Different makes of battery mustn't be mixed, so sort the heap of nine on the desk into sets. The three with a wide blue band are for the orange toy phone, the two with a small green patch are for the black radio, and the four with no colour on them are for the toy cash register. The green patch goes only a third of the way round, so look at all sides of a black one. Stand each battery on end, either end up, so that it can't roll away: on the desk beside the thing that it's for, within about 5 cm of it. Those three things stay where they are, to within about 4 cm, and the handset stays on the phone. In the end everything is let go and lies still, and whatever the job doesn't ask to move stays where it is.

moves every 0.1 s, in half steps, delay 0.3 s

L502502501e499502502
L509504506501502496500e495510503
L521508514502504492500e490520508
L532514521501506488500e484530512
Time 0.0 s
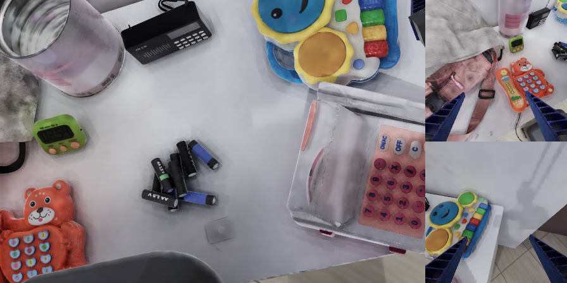C568 R516675337468559574592499540104e557676247 L344677260520559578597500476103e361635148

L545516526500508484500e478538519
L557516534501512482500e474546526
L568518539501516480500e470550534
L578516541501518480500e468554541
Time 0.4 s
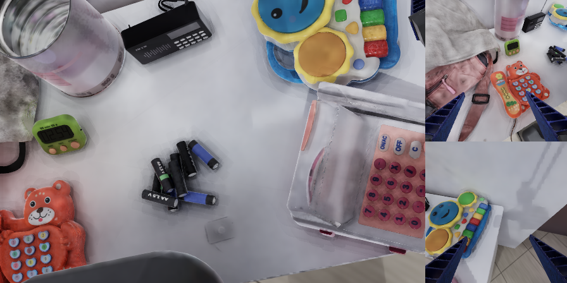C568 R516675337468559574592499540104e557676247 L348679263525556579596494474103e359639150

L588514544499520479500e466558549
L598510545497524479500e463558561
L604508544497526481500e463556571
L610504539496528482500e465552578
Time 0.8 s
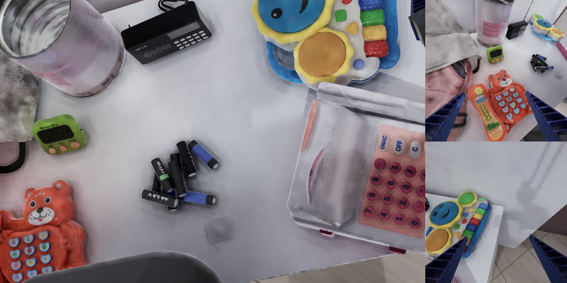C568 R516675337468559574592499540104e557676247 L362682271541551576591480465103e353649157

L613500534495532486500e467548586
L615500528492534492500e469540595
L612498522491532495500e471532602
L608498514491532502500e475522603
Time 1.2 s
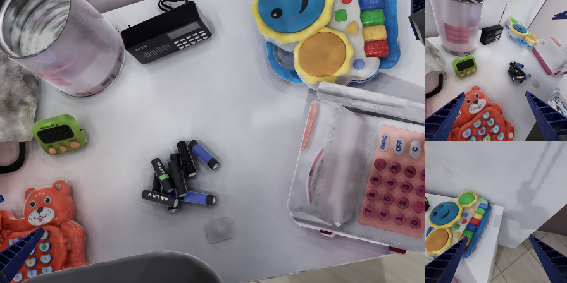C568 R516675337468559574592499540104e557676247 L383684279560546565580466450103e346661171

L601498508492532506500e478512606
L593500502493532513500e482500607
L581504499492530516500e486490606
L569506496492526521500e491482603
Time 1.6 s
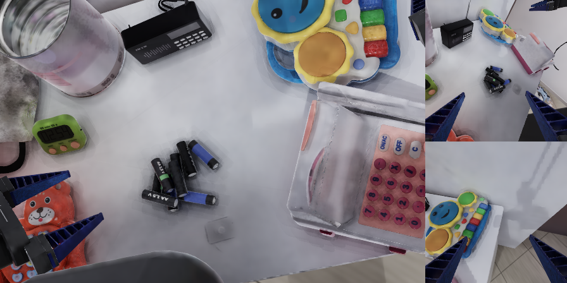C568 R516675337468559574592499540104e557676247 L406684283574548547566460437103e341667191

L555508496495522526500e495474596
L542510497497518528500e497464588
L529510499499514529500e501458583
L518510503500510531500e503454575
